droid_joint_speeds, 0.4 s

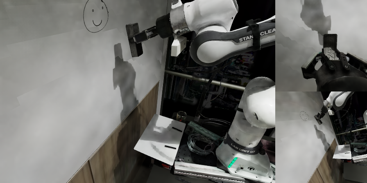R joints -5 -47 10 -160 1 179 7, 495 38 558, 91 -1 -42, 2 100 1, 51. Camera 192 615 717, 38 -75 -54, -89 -45 0

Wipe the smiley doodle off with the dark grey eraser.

[-0.11, 0.19, 0.04, 0.45, 0.00, 0.05, -0.01, 0.88]
